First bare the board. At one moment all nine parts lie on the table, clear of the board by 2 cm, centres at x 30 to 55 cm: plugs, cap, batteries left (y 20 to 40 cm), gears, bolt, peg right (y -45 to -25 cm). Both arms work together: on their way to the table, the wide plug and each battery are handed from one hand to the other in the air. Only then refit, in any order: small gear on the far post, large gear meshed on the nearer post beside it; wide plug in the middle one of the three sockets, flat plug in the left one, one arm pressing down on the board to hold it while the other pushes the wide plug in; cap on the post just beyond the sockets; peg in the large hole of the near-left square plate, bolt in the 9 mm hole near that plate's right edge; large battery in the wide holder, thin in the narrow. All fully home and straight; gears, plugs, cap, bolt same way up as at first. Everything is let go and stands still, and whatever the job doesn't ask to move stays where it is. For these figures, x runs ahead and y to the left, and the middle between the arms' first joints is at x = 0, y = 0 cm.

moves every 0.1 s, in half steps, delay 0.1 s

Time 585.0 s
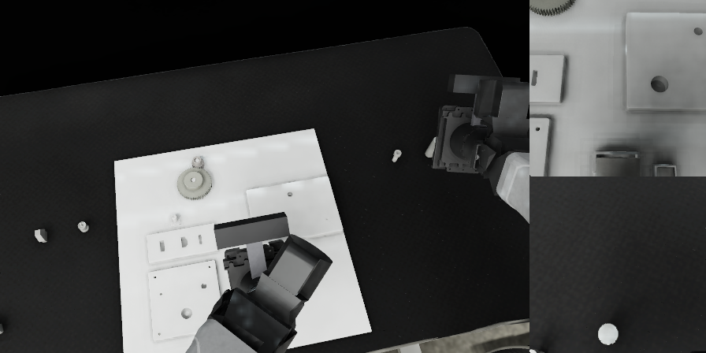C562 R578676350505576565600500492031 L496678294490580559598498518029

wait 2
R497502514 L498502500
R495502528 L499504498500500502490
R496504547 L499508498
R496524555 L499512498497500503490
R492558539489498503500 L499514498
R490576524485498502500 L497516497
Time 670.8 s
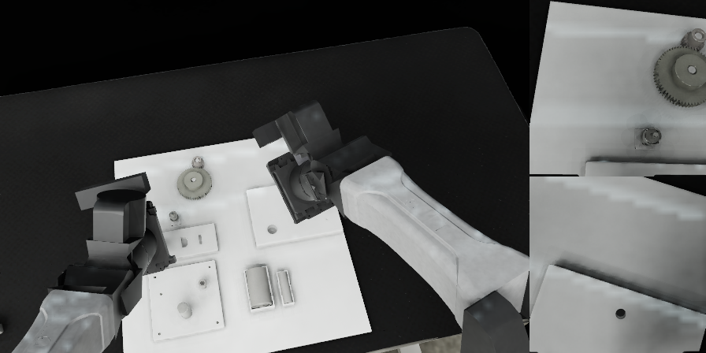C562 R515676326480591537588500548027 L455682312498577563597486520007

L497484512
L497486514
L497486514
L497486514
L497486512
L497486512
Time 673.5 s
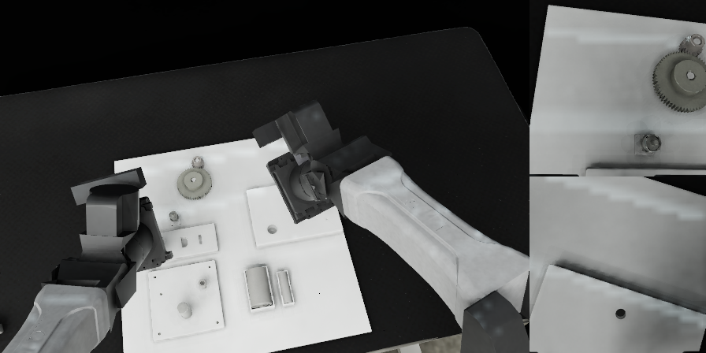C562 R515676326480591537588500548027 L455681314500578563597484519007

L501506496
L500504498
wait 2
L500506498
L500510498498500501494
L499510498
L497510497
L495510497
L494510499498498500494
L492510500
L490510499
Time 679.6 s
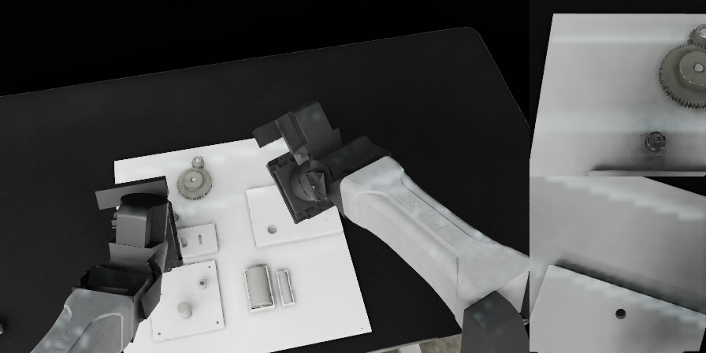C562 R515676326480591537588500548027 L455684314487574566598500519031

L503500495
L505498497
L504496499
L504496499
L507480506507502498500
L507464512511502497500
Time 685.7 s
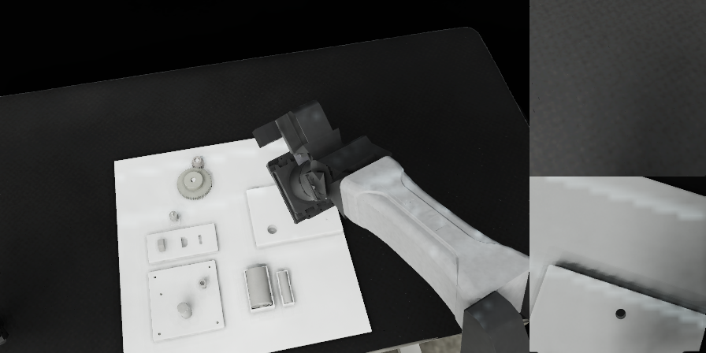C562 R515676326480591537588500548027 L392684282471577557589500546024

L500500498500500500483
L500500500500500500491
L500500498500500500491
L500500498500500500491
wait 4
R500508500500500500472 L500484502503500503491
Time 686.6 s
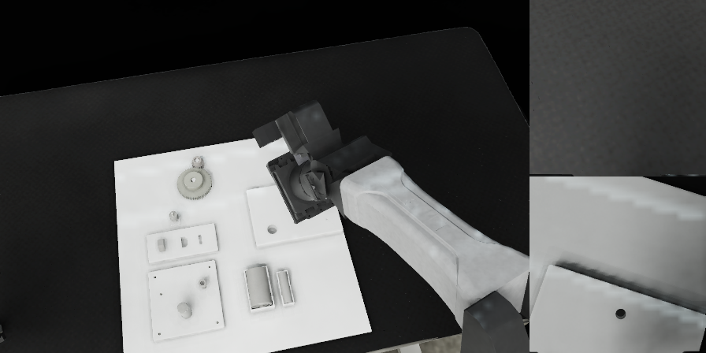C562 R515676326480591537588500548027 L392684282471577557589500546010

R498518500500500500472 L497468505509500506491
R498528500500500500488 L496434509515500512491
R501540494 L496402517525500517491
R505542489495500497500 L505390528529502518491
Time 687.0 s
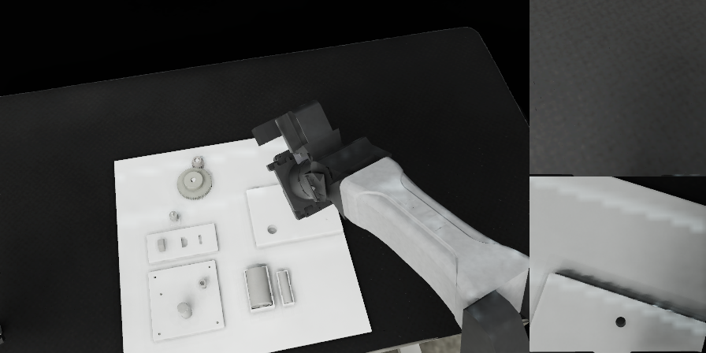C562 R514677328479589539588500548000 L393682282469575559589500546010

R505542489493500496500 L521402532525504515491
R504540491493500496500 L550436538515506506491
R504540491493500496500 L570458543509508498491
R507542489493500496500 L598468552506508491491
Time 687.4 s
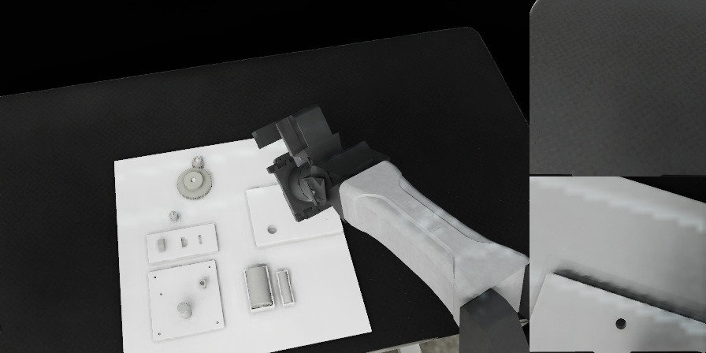C562 R514678328478589540588500548000 L398671286469567567591501541010

R507542489493500496500 L614466564509508490491
R507540489493500496500 L627460576511510488491
R505536489493500496500 L629454583511508488491
R505534489493500496500 L628456587510506486491
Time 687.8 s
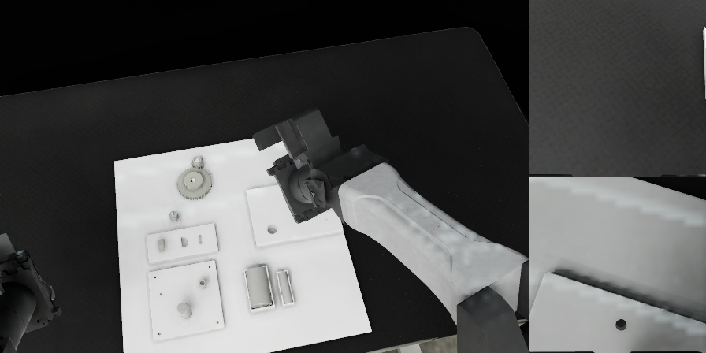C562 R514680328478589540588500548000 L419671294481570568595496531010

R505532489493500496500 L631462585508506485491
R505532489493500496500 L631468583506506483491
R507534489493500496500 L635466584506506483491
R506528491493500496500 L626466580508504484491
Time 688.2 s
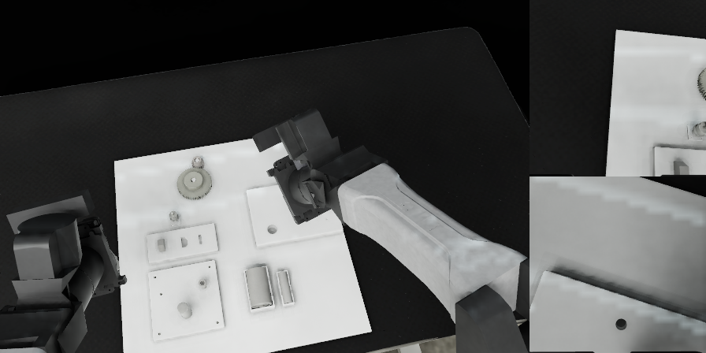C562 R515681327479590539588500548000 L443670305493572569597489522010

R503516495 L617466575508504484491
L592474561505502487491
L573482554503502488491
L541504540500498494491
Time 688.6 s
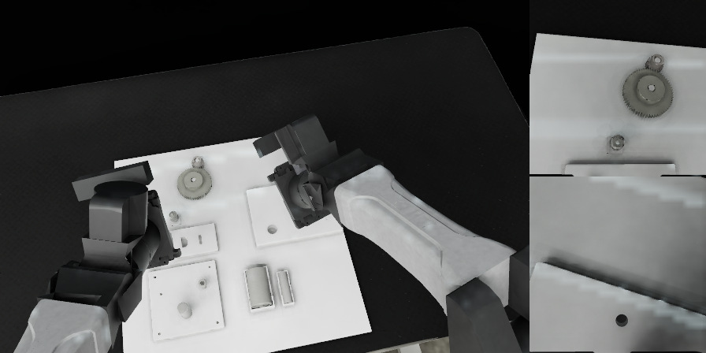C562 R515684326480591537588500548000 L461670313502573568597483516010

L517524531495496497491
L505532522492496500491
L501528521494498500491
L500510523
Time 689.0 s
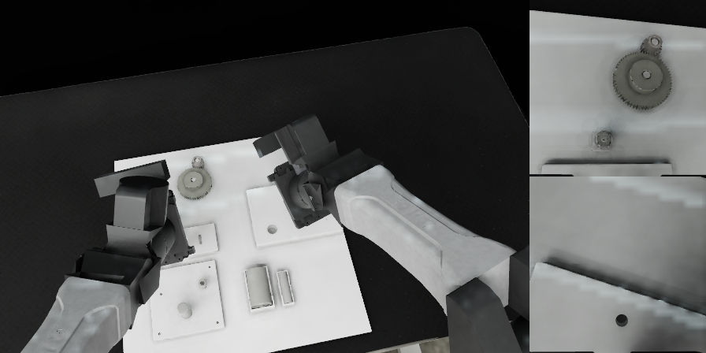C562 R515684326480591537588500548000 L464678314502578562597483517010

L500496525502498499491
L502490523
L504494524
L503494521
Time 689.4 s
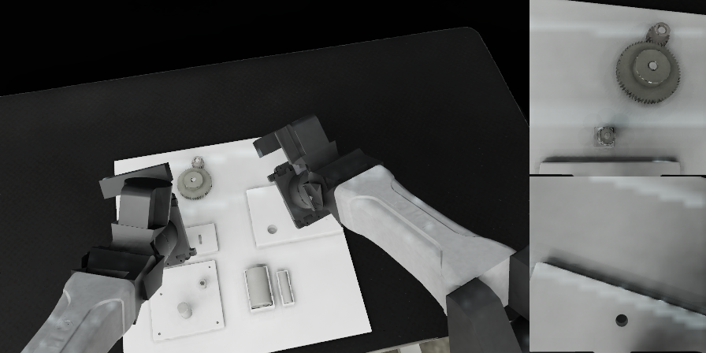C562 R515684326480591537588500548000 L464681314502579561597484518010

L503494519
L503494519
L501494519
L504494517
L504494517
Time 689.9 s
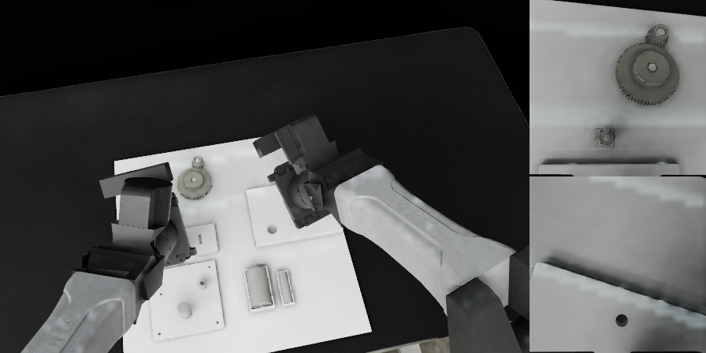C562 R515684326480591537588500548000 L464681315502579561597484518010

L502494515
L502494515
L501494511
L500494506
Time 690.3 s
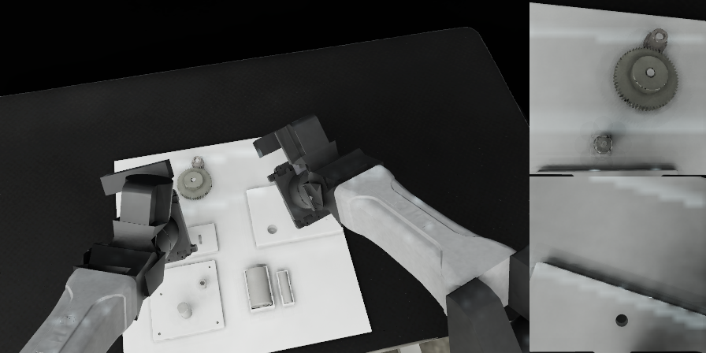C562 R515684326480591537588500548000 L464681316502579561597484518010

L500494506
L501494504
L501494504
L500494502
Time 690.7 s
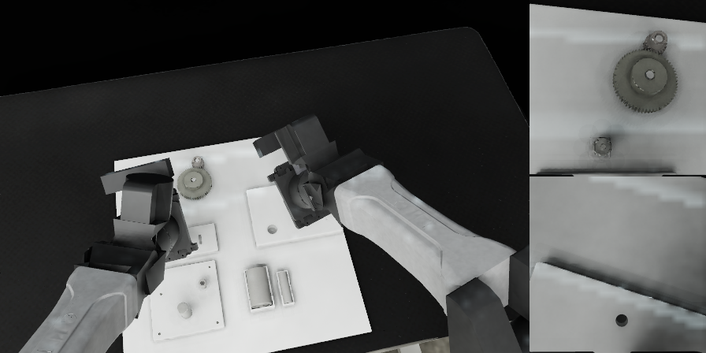C562 R515684326480591537588500548000 L464681316502579562597483518010

L500494502
L500494502
L500494502
L500494502
L500494502
L500496502
L500496502
L500496502
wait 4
R500504500
R500506500
R500510500
R500512500
R500514500
R500516500
R500518500
R500520500
R500522500
R500524500
R500524500
R500524500
R500526500
R500526500
R500526498
R500526500
R502526500
R502526500
R500526498
R500526498
R500526498
R500526498
R500526500
R500526500 L500502500498500501491
R500526500 L500506498
R500524500 L500510498
R500524498 L500518494496500501491
R500524500 L500518494
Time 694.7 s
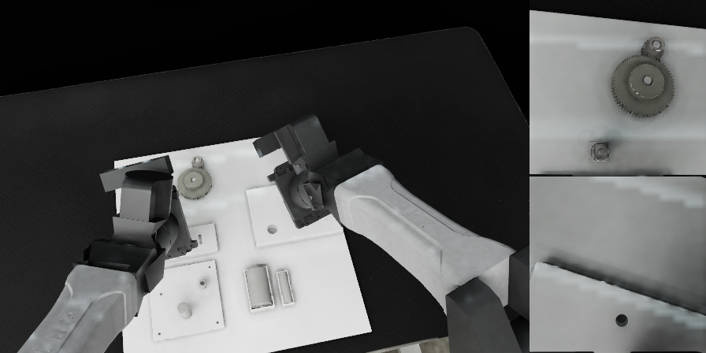C562 R515684326480591537588500548000 L464680317502578562597483518010

R502524500 L500518494
R502524500 L500518494
R500524498 L500518494
R500522498 L500516494
R500522498 L500516494
R500522500 L500516494
R500522500 L500514494
R500522500 L499510496
R500522500 L499508496
R500522500 L499506496
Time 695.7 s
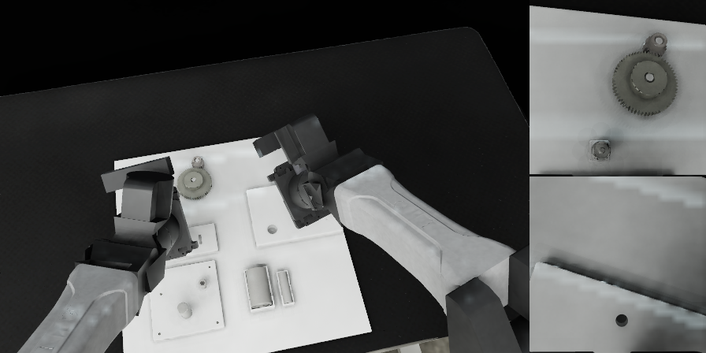C562 R515684326480591537588500548000 L464681317502579561597483518010

R500522500 L499506496
R500522500 L499506496
R500522500 L499506496
R500522500 L499506496
R500522500 L499506496
R500522500 L499506496
R500522500 L499506496
R502522500 L499506496
R500520500 L499506496
R500520500 L499506496
R500522500 L497504497
R500522500 L494500499
R500522500 L492500500498498500491
R500522500 L487500501500496500491
R500522500 L485500502
R500522500 L485500502
R500522500 L489500503
R500522500 L491498504500498502491
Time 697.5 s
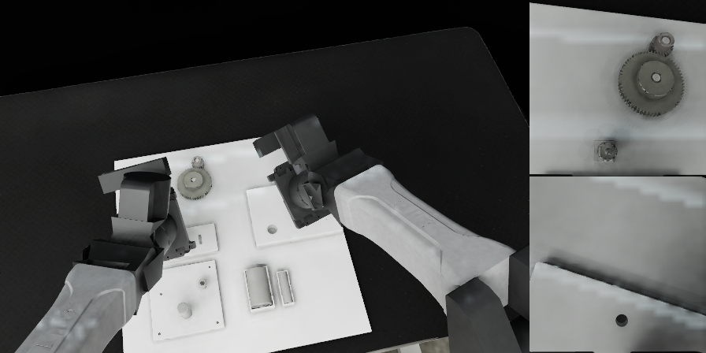C562 R515684326480591537588500548000 L463682317502579561597483519010

R500522500 L491498504
R500522500 L491498504
R500522500 L491498504
R500522500 L490500506
R502522500 L492500506
R502520500 L492498506
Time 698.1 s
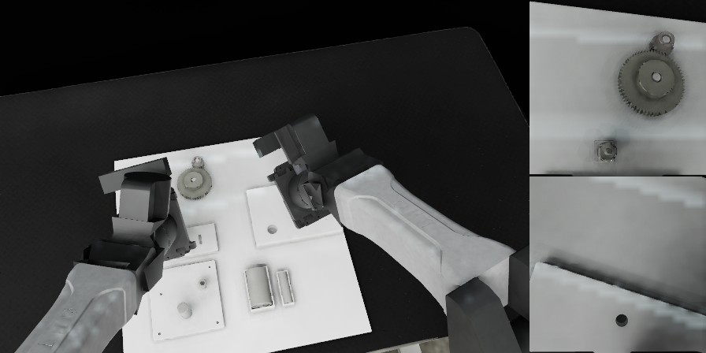C562 R515684326480591537588500548000 L463682317502579561597483519010

R500522500 L491496504
R500522500 L491494504
R500522500 L491494504
R500522500 L491494504
R500522500 L491494504
R500522500 L493494504
R500522500 L493494504
R500522500 L493496504
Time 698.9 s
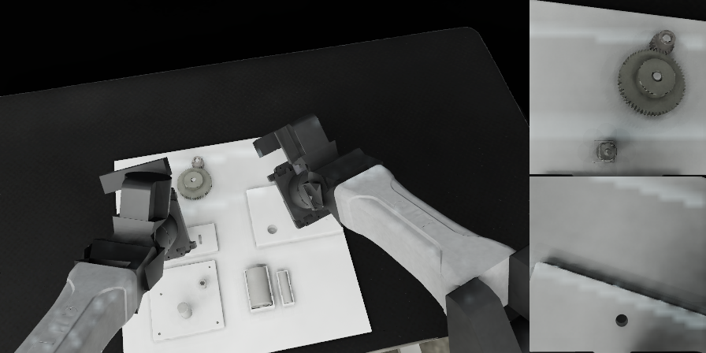C562 R515684326480591537588500548000 L463683317502580561597483519010

R500520500 L493494504
R500522500 L493496504
R500520500 L493496504
R500522498 L493496504
R500520500 L493496504
R500522500 L493496504
R500522500 L493496504
R500522500 L495496505
R500522500 L506498500503500511491
R500522500 L519500497505504522491
R500522500 L522500495506502526491
R502522500 L522500493508502525491
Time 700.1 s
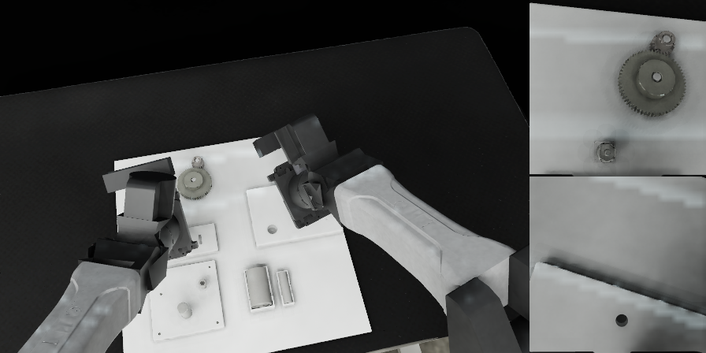C562 R515684326480591537588500548000 L464682317498579561597488519010

R500522500 L522504493508504518491
R500522500 L521508491506504516491
R500522498 L520510493503504511491
R500522500 L520512493503504505491
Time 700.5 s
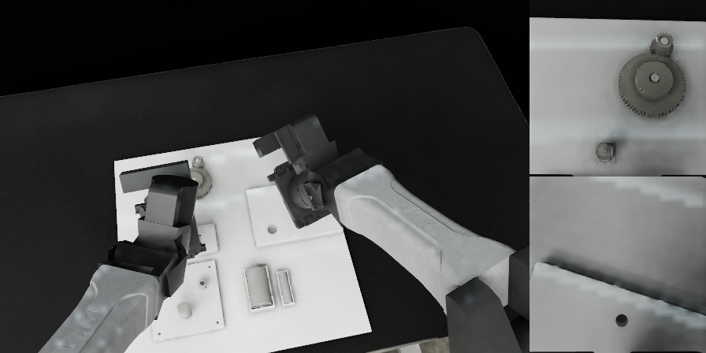C562 R515684326480591537588500548000 L464682317489577563598498519010

R500522500 L517514492
R500522500 L515516491
R500522500 L513518491
R500522500 L513518491
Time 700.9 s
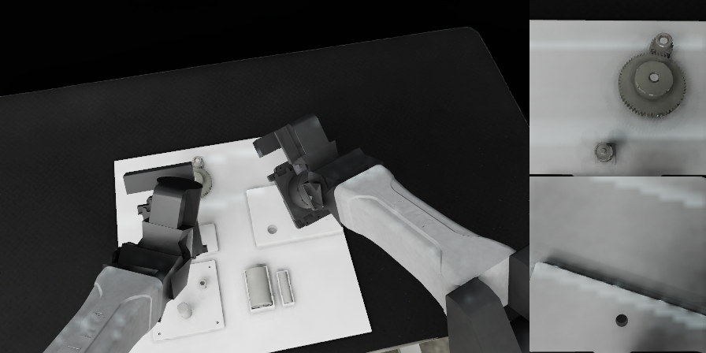C562 R515684326480591537588500548000 L464682317488576564598500519010

R500522500 L511516490
R500522500 L510514492
R500522500 L510512494499502498491
R502522500 L509510496
R500522500 L509508496
R500522500 L509508496
R500522500 L509510496
R500522500 L509510496
R500522500 L509508496
R500522500 L509510496
R500522500 L509510496
R500522500 L509508496
R500522500 L508514492496502499491
R500522500 L510518486494502499491
R500522500 L510522484494504500491
R500522500 L511524482492504500491
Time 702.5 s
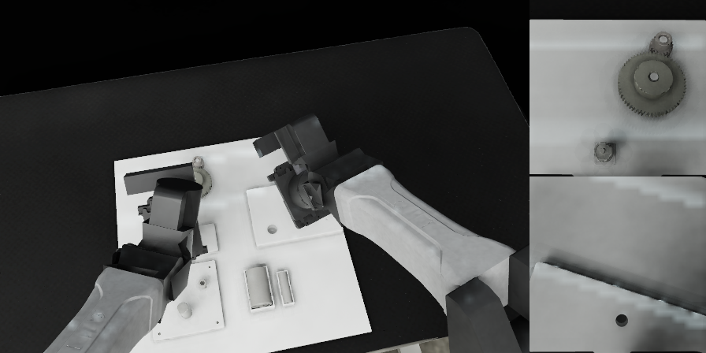C562 R515684326480591537588500548000 L464683317488576564598500519010

R500522500 L511524480492504500491
R502520500 L511522480492504500491
R502522500 L511522480492504500491
R500522500 L511522480492504500491
R500520500 L511522480492504500491
R500522498 L511522480492504500491
R500522498 L511522480492504500491
R500522500 L511522482494502500491
R500522500 L511520482494502500491
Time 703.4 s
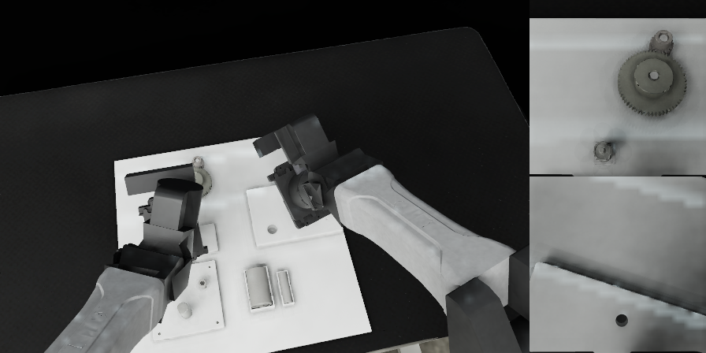C562 R515684326480591537588500548000 L464683317488576564598500519010

R500522500 L508520484492502498491
R500522498 L508520484492504498491
R500522500 L508520484493504496491
R500522500 L509522482492504498491
R500522500 L509524482490504498491
R500522500 L509526482490504498491
R500522500 L509526482490504498491
R500522500 L509528482490504498491
R500522500 L509526482490504498491
R502522500 L509526482490504498491
R500522500 L509526482490504498491
R500522500 L509526482490504498491
R500522498 L509528482490504498491
R500522500 L509526482490504498491
R500522500 L509526482490504498491
R500522500 L509526482490504498491
R500522500 L509526482490504498491
R500522500500500500530 L509526482490504498518
R500522500500500500530 L509526482490504498518
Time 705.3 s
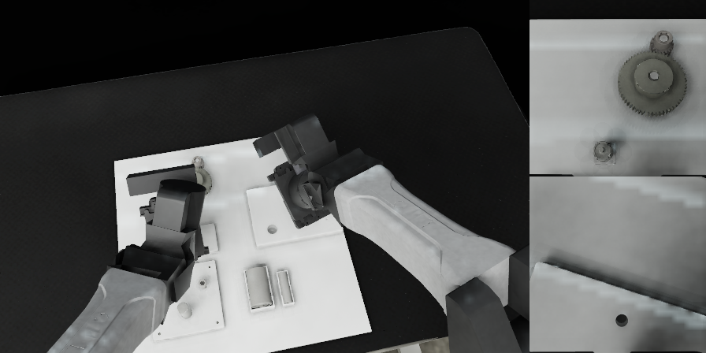C562 R515684327481591537588499548003 L464683317487575564598501519010

R499522498500500502523 L509526482490504498517
R483524487497498505500 L515514491495504495500
R481524487497498505500 L517514492496506493500
R481524487497498505500 L517514492496506493500
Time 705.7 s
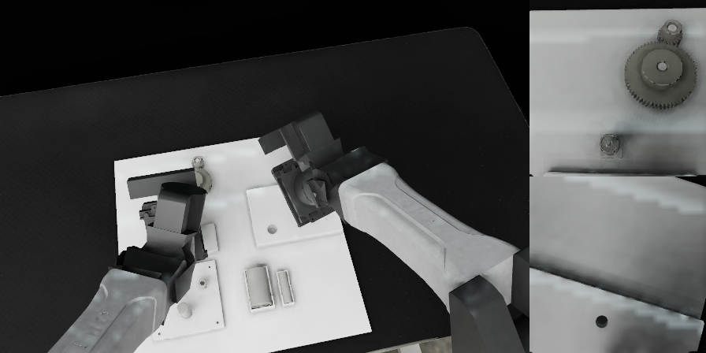C562 R518683328483591539589496546030 L463685316485576563598504520028

R481524487497498505500 L517514492496506493500
R481524487497498505500 L517514490496506493500
R481524487497498505500 L517514492496506493500
R481510487498498508500 L514482503504504493500
R478496488502498509500 L510452517514502493500
R477470492509498513500 L511420521521502491500
R475444494514498516500 L511390523529502491500
R478426480518498517500 L511372513532504490500
R485408469520498518500 L511358505534506488500
R494404451522502518500 L507372481528508489500
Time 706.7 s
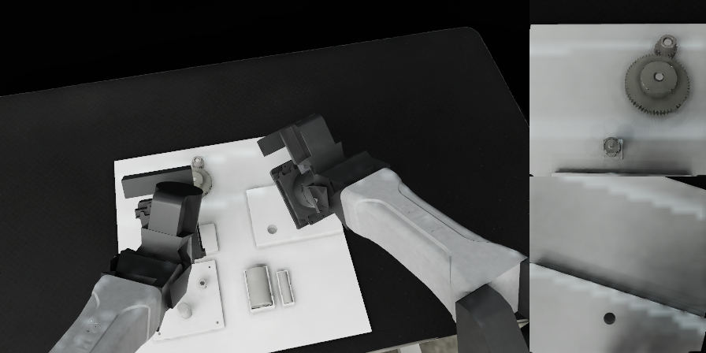C562 R517681327481589541588497547030 L463679316485573566598502519028

R498414435522502518500 L505394458521512491500
R508420405521504516500 L499404423514518493500
R514420388523506516500 L498400402512522493500
R520414381525510517500 L499390390514526493500
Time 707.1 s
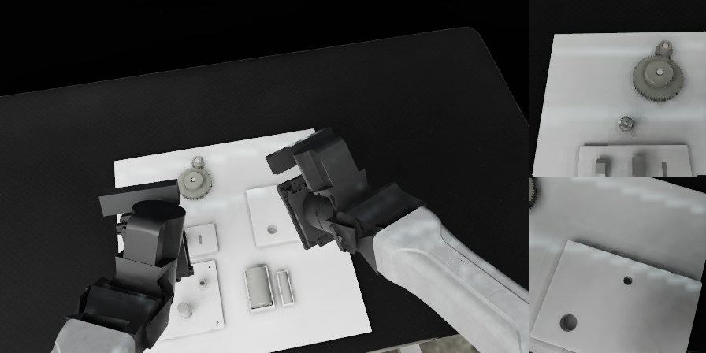C562 R518670314475584548588499548030 L460669304487572569599502516028

R524410384527512517500 L500386388517526492500
R529416388525514515500 L500392386517528492500
R533428387523514514500 L500400386515528491500
R531442405520514511500 L504412404515526491500
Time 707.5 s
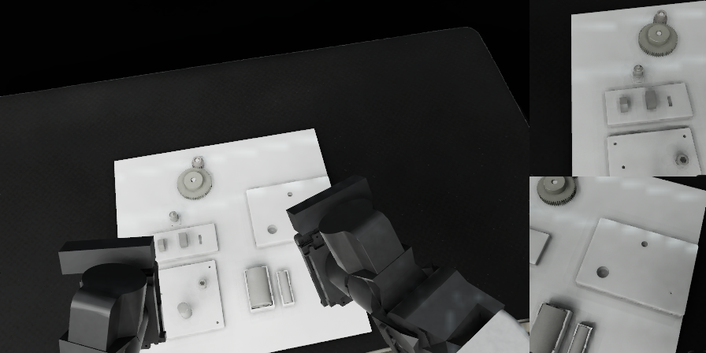C562 R521657294470576557588500547030 L456658282493572569600504506028

R528452423518516511500 L506420421515522491500
R521466450514516510500 L510436447515518491500
R520478464510514509500 L512448462515516491500
R517488482509512506500 L515456483515512491500
